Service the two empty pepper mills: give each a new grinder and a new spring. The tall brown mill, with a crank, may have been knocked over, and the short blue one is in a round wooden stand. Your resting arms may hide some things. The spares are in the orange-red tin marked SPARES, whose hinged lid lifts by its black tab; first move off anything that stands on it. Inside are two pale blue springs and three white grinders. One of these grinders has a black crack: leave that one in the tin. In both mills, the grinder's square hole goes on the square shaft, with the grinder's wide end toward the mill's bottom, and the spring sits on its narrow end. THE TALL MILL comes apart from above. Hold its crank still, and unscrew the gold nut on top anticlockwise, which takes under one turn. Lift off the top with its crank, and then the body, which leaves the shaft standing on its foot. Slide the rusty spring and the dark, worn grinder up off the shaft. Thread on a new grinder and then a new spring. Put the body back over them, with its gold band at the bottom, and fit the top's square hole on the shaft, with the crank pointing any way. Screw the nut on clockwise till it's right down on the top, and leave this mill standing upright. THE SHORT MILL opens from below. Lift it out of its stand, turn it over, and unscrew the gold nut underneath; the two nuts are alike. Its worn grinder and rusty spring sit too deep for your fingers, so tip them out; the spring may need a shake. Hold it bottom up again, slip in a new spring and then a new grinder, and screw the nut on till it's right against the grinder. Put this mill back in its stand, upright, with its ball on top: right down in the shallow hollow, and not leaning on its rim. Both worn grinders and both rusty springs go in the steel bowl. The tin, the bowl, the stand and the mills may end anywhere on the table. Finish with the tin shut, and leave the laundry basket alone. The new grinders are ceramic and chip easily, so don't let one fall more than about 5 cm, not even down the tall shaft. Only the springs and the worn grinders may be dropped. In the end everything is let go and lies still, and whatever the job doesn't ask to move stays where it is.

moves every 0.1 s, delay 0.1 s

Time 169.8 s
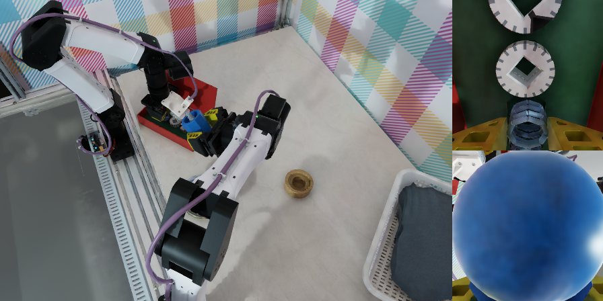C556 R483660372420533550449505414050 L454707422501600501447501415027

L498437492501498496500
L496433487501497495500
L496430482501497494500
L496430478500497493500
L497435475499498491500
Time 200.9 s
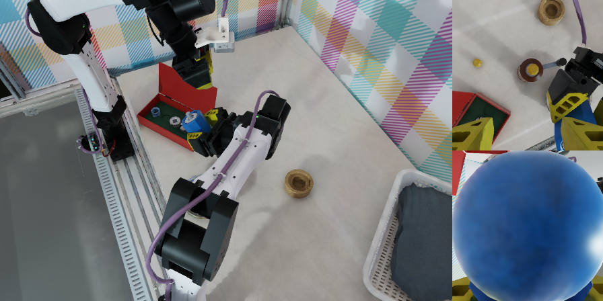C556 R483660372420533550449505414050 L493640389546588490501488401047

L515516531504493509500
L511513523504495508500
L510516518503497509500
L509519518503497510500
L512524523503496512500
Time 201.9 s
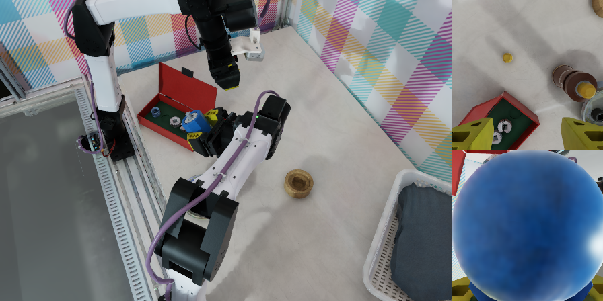C556 R483660372420533550449505414050 L506659406524597500516496401047

L503527510500499511500
L502527509500500509500
L504535511500500509500
L503533508500500509500
L503536507500500508500
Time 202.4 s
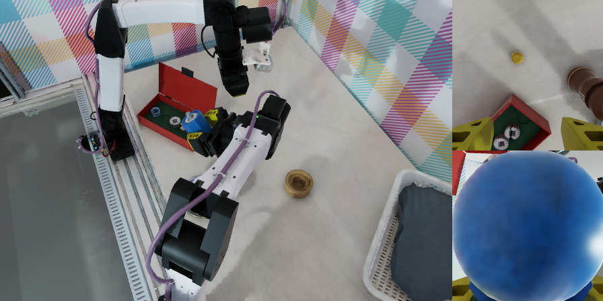C556 R483660372420533550449505414050 L509670410514599501518498402047

L503537506500500507500
L503543507500500507500
L502535506500500507500
L502537505500500506500
L501535504500501506500
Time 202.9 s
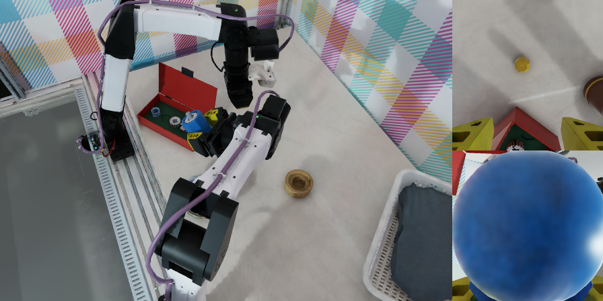C556 R483660372420533550449505414050 L511684413508600501518499402047

L500537504500501506500
L499535504500500507500
L498525503500500505500
L497520502500500504500
L495517501500500504500
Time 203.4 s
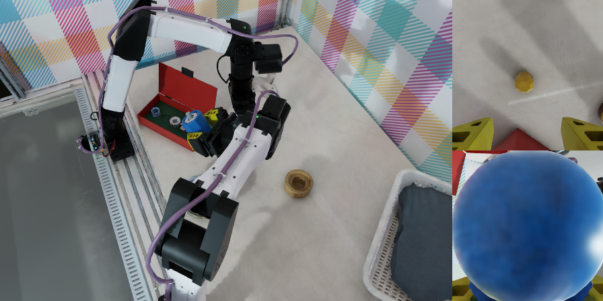C556 R483660372420533550449505414050 L514696414506600501517500402047

L494518501500500505500
L493518501500500506500
L493517501499500506500
L492516501499500506500
L492516500500500506500
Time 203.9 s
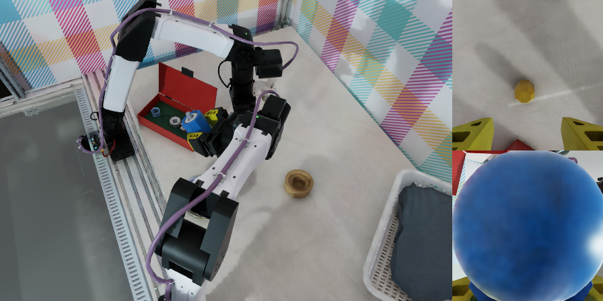C556 R483660372420533550449505414050 L514700415506600501517500402047

L491516500500500506500
L491514499500500506500
L490511499500500506500
L491508499500500506500
L490507499500500506500
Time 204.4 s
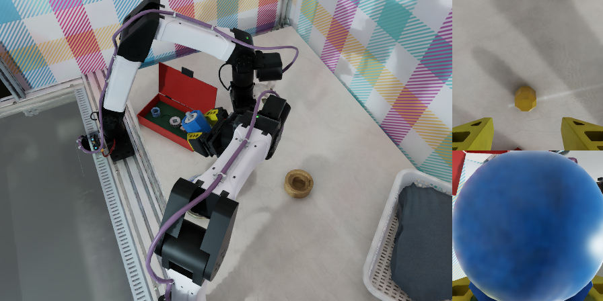C556 R483660372420533550449505414050 L515702415506600501517500402047

L490506499500500506500
L490506499500500506500
L490506499500500506500
L491504499500500505500
L492501499500500504500
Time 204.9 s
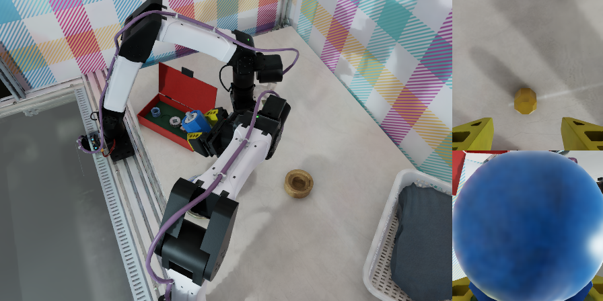C556 R483660372420533550449505414050 L514704415504600501517500402047

L494499500
L496499500
L498499500
hold
hold
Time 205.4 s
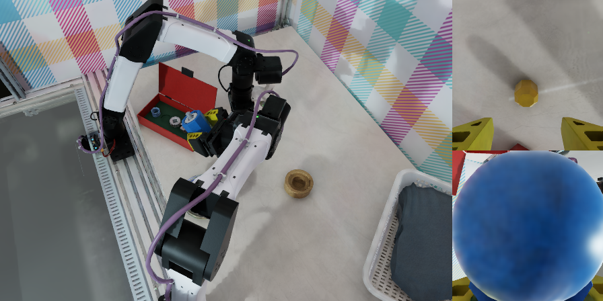C556 R483660372420533550449505414050 L512704415500600500517500402047

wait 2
L500508501
L500515501
L500519501
L504519501
L507517501500500497500
L508515501500500496500
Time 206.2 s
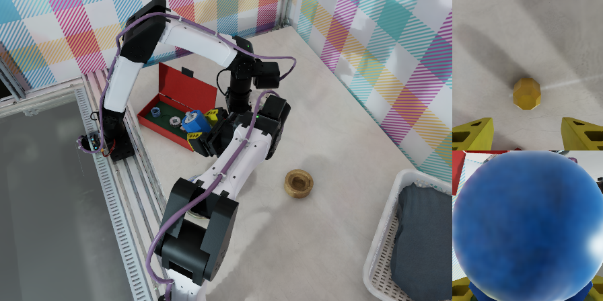C556 R483660372420533550449505414050 L510709415498600500517501402047

L508511501500500496500
L508511501500500497500
L508511501500500497500
L507513501
L506513501
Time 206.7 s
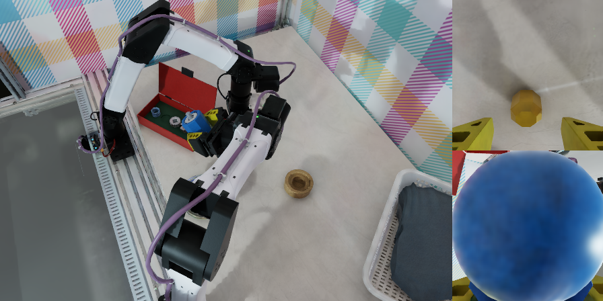C556 R483660372420533550449505414050 L511712415498600500517501402047

L506511501
L506508501500500497500
L506505501500500497500
L505504501
L505504501
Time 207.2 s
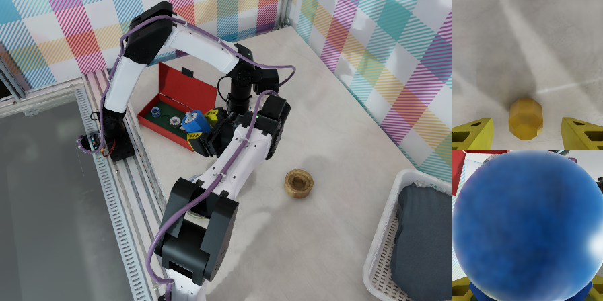C556 R483660372420533550449505414050 L511714415499600500517501402047

L505504501
L504503501
L503502501
L501502501
hold
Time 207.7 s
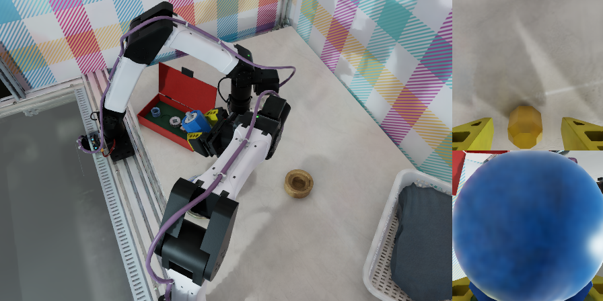C556 R483660372420533550449505414050 L512715415501600501517500402047

hold
hold
hold
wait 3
L500500499500500500468
L500500499500500500468
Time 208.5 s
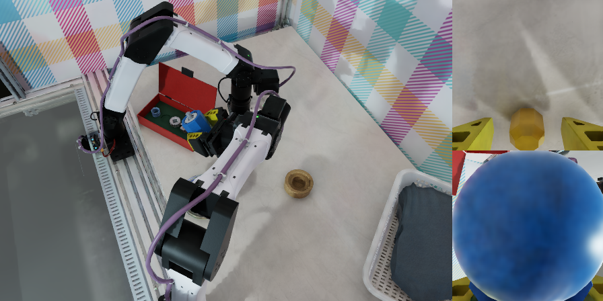C556 R483660372420533550449505414050 L512715415501600501517500401032

L500499499500500500484
L500499499500500500494
L500499499500500500494
L500499499500500500494
L500485499500500500504
L499471499
L500449495500496498500
L503429492500492495500
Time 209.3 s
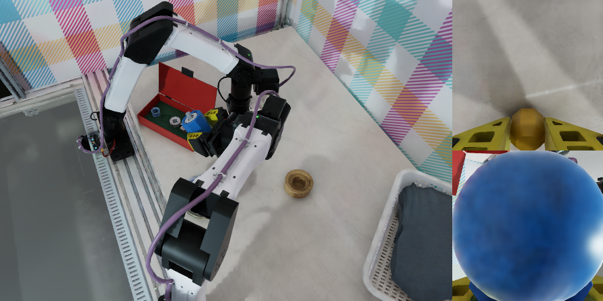C556 R483660372420533550449505414050 L511714415499600500517501402022

L503414487500487492500
L500427489500489493500
L496426484500487493500
L491427481499485494500
L490419478498482493500
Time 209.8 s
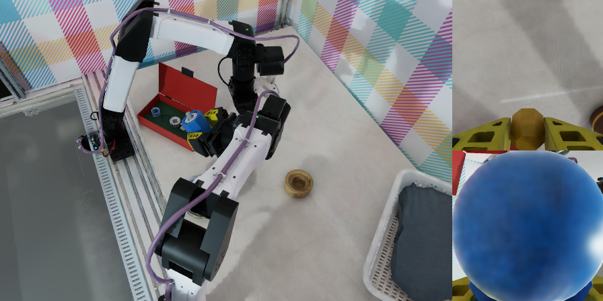C556 R483660372420533550449505414050 L514694413505600501528499404022

L491431483499486492500
L487428482498484491500
L482427480497482491500
L482423476495480486500
L480421473494480482500
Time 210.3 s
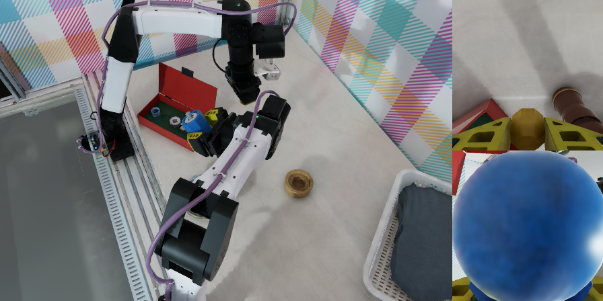C556 R483660372420533550449505414050 L514672405513599500545494411022

L475424473491479480500
L476427473490478479500
L476434472487477480500
L475439470485477482500
L473446470483477485500
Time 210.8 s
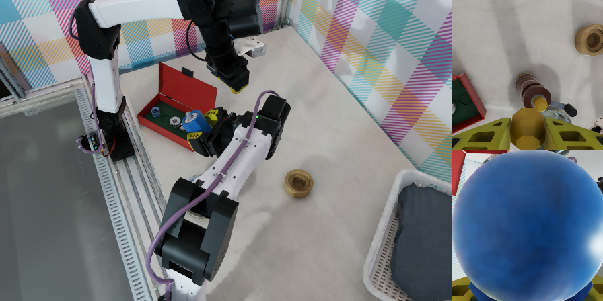C556 R483660372420533550449505414050 L507653395531595496559477423022

L470450469482476487500
L467457470480475491500
L464463472480475494500
L462472477480474497500
L461479479480474499500
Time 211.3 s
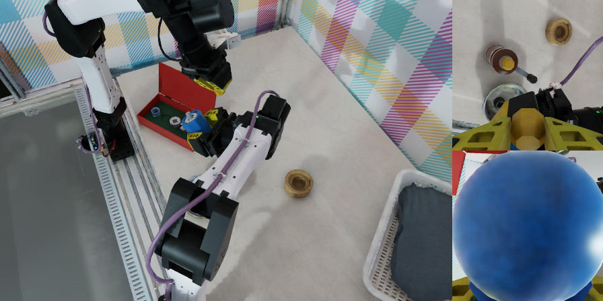C556 R483660372420533550449505414050 L496641381541590487575458448022

L462488484479474498500
L465492487478475496500
L471494491477475493500
L480490491477476490500
L491486492481481489500
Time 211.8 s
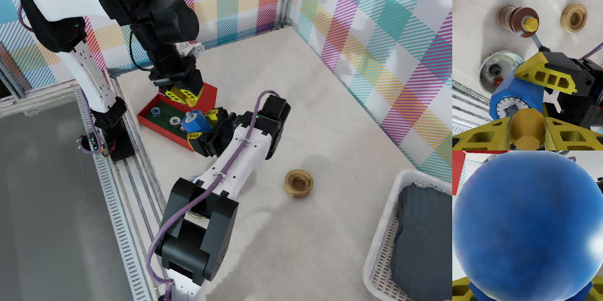C556 R483660372420533550449505414050 L482644377540590481586456475022

L496486493482484490500
L498488495483485490500
L496490496484486491500
L496487496485488490500
L500485495487491490500
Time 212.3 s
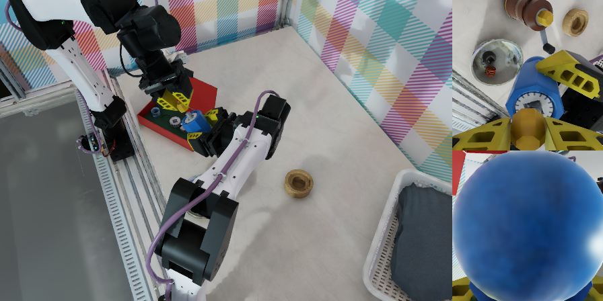C556 R483660372420533550449505414050 L477648376546586476588452500022

L504487494490494491500
L506488494492496491500
L506489494493497491500
L505487495493497491500
L504485495494498491500
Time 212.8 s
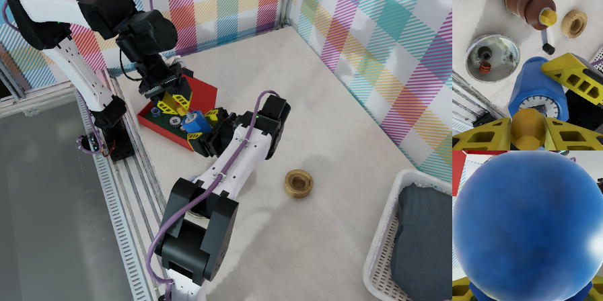C556 R483660372420533550449505414050 L477650375548584475587452506022

L504485495494498492500
L504485495495499492500
L504485495495499492500
L504485495495499492500
L503486497496499493500
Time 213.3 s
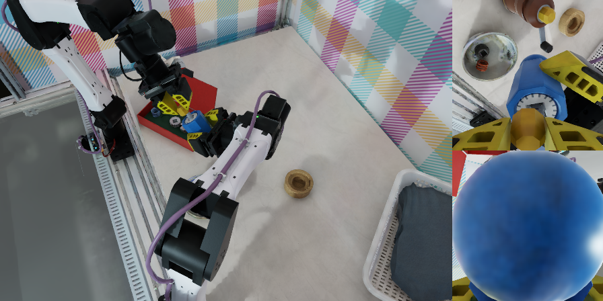C556 R483660372420533550449505414050 L478650375550583474586450507022

L502488500497499495500
L500493501498499497500
L500496501
L500498501
hold
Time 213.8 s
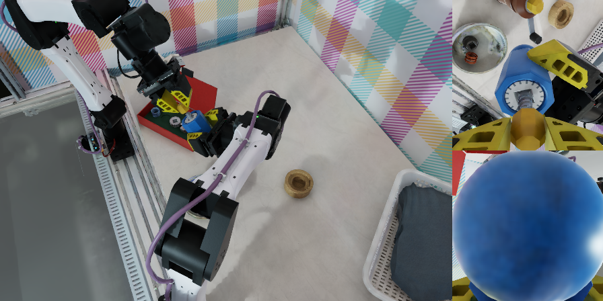C556 R483660372420533550449505414050 L478646374554579471584446510022

hold
L501502502501499500500
L502504503502499501500
L502504502
L502504502
L501503502
L501504502
L501504502
L501504502
L501504501
L501503501
L501503501
L500503500
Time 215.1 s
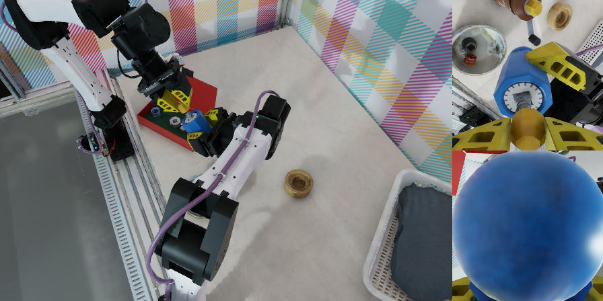C556 R483660372420533550449505414050 L478647374555579472583446510022

L500503499
L500503500
L500502501
hold
hold
L498501499
L497502498500501501500
L497502498
L498502499
L498502499
L498501499
L498502499
L498501499
L498501499
L498501499
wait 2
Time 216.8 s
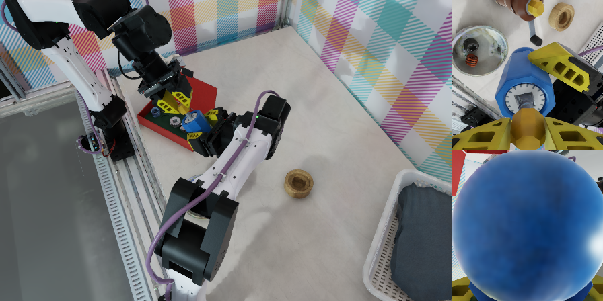C556 R483660372420533550449505414050 L478647374554580472584447509022

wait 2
L501502500
L502504499501500501500
L503506498501500502500
L504506498501500502500
L504506498501500502500
L504506498501500502500
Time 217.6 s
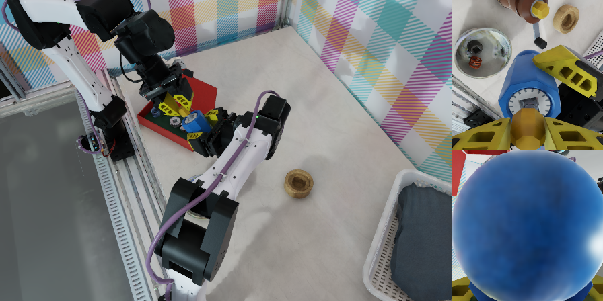C556 R483660372420533550449505414050 L479649374552581473585448509022

L504506498
L503505498
R499498500 L503504498
R499497500 L502504498
R499498500 L502504498
R499498500 L502503498
R499498500 L502503498
R499498500 L501502498
R498498500 L501501499
R498498501
R498498501
R498498500
R498498500
R498498501 L497494501498500498500
R498497501 L494487503497500495500
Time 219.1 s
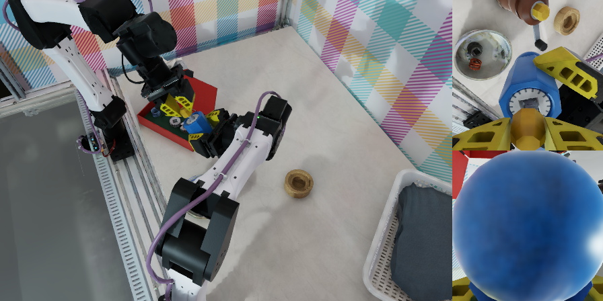C556 R484661372421535550448504415050 L479650373551582474586449509022

R499497501 L492482504496501493500
R499498501 L489477506495501491500
L490480506496500492500
R502504501498501497490 L491483504497500494500
R504507501497502495490 L495489502498500496500
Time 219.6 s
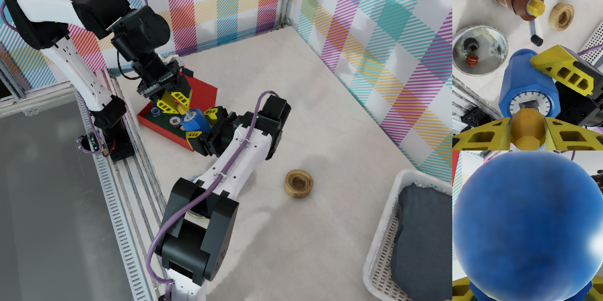C556 R482659372418529550450505414050 L478647374554579472584446510022

R505508501497503495490 L498492502499500498500
R505508501497503495490 L499493502
R505507500497502495490 L500495501500500499500
R504506500497502496490 L501497500
R502504499498501497490 L500497500500500500500
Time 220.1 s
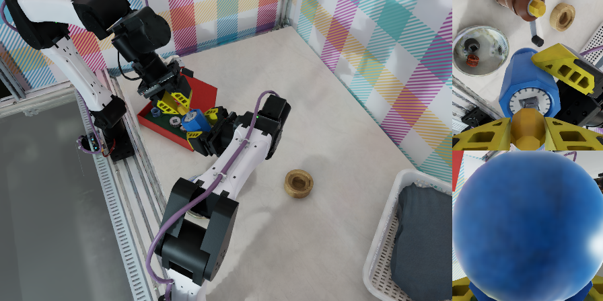C556 R483660372420532550449505414050 L478648374553580473584447509022

R501502499 L499494501
L499492501
R500498499 L498491501
R500497499 L498490501499500497500
R500497499 L498490501499500497500
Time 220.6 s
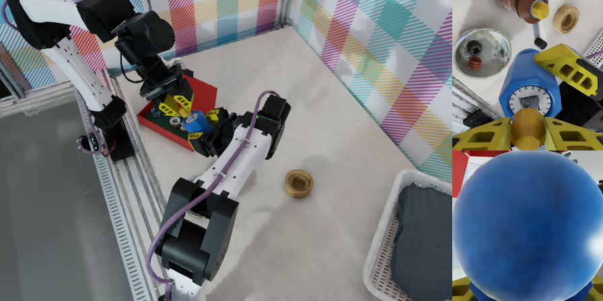C556 R483661372421534550448505415050 L479649374552581473585448509022

R499497499 L498491502499500497500
R499497500 L498491502499500497500
R499497500 L498491502
R500498500 L498491502
L498492502
L498495501
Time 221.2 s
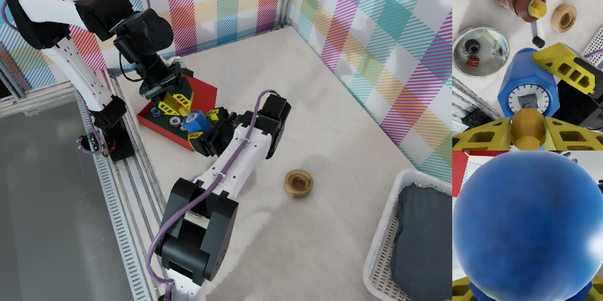C556 R483661372421534550448505415050 L479648374553580473584447509022

hold
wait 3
L502502500500500501500
L504504501500499502500
L503504501
L503504501
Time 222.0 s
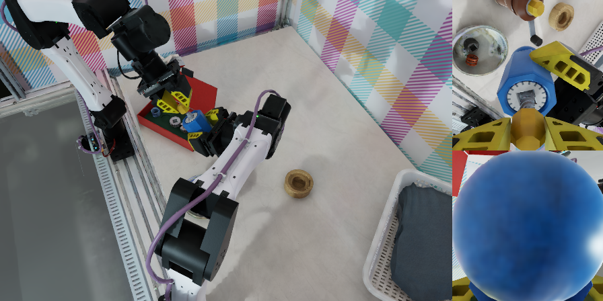C556 R483660372420534550448506415050 L478647374554579472584446510022

L503504500
L503504500
L503504500
L503503500
L503503500
L502503499
L501502499
hold
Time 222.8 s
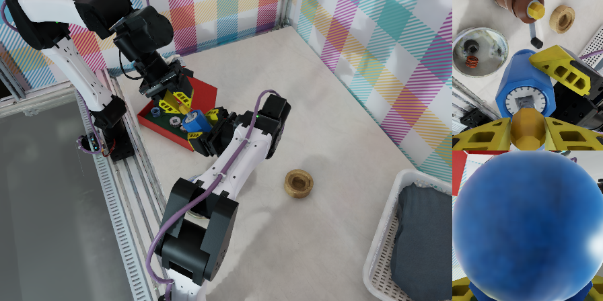C556 R483660372420534550448505414050 L479648374553580473584447510022

hold
hold
L500500499
L499500499501501500500
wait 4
L501503499
L503505498501500501500
L504508498502500502500
L505510497502500503500
L503507498
L501504498
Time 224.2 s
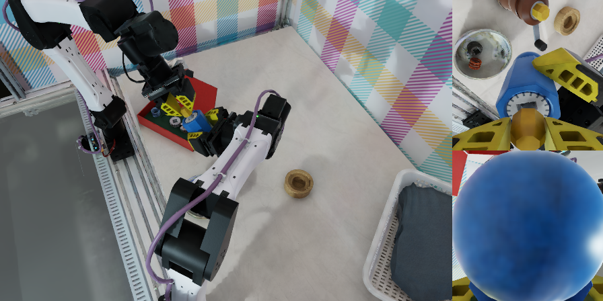C556 R483660372420534550448505414050 L480650374550582474586450509022

L500502499
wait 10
L501502499
L501502500
L500502500
hold
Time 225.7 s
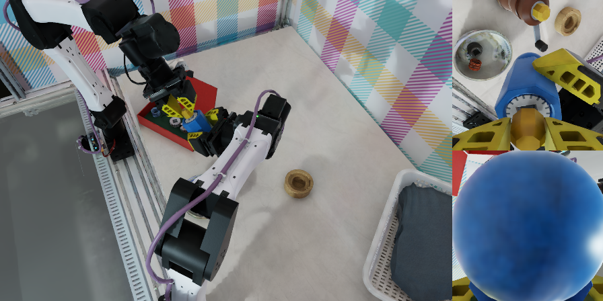C556 R483660372420534550448505414050 L480650373551582474586450509022

hold
L501501500511518495500
L501501500522535489500
L501501500531550484500
L501502500536557482500
L501502500538561481500
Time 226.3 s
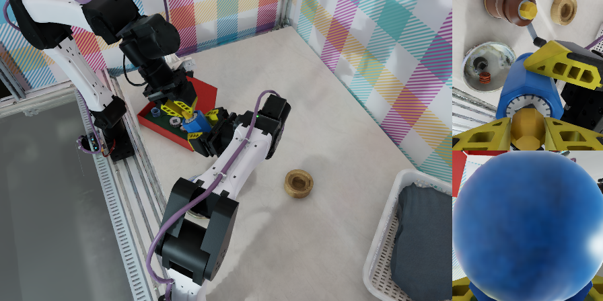C556 R483661372420534550448505414050 L480651373551582474575443466022

L501502501539563481500
L500502501540564480500
L500502501540564480500
L500502501541564480500
L500503501541564480500
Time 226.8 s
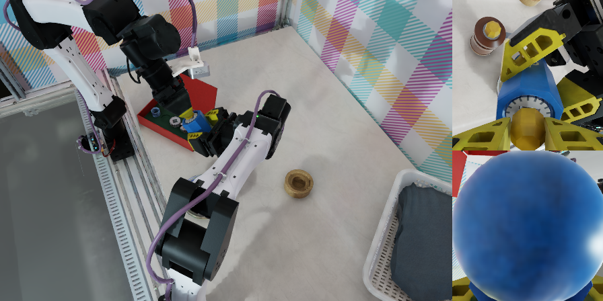C556 R483661372420534550448505414050 L481651373551582474511464408022

L501503501541564480500
L500503501541564480500
L500503502542564480500
L501503502542564480500
L501503502542564480500
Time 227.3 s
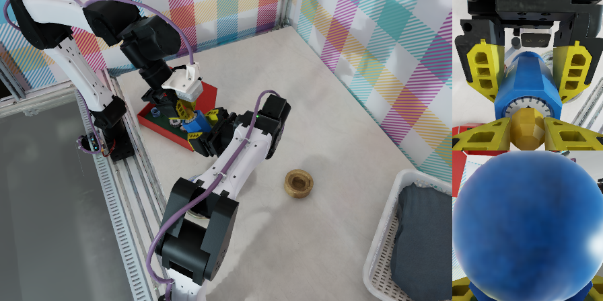C556 R483661372420534550448505414050 L481651373551582473444509418022

L501503502542564480500
L501503502542564480500
L501502502541563480500
L501502502541563480500
L502502502541563480500
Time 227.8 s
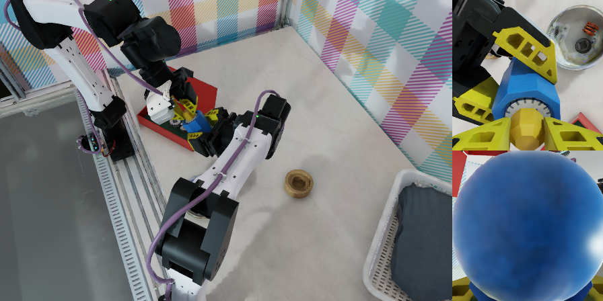C556 R483661372420534550448505414050 L481651373551582473414551493022

L502502502541563480500
L502502502541563480500
L502502503530546485500
L502501503519528491500
L502501503510514495500
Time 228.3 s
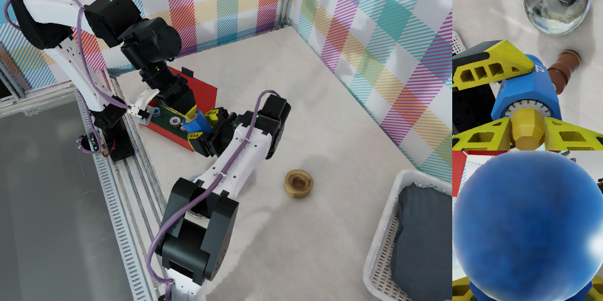C556 R483661372420534550448505414050 L481652372550582474448553567022

L501501502506507498500
L501501502503503499500
L502501502
L501501502
L501501502
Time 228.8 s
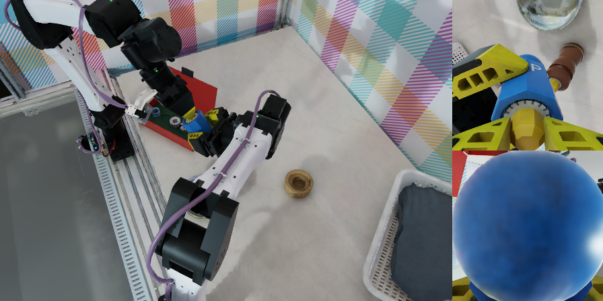C556 R483661372420534550448505414050 L481652373550583474457550575022

hold
L501501501501499500523
L501501501500499500523
L500500501500499500514
hold
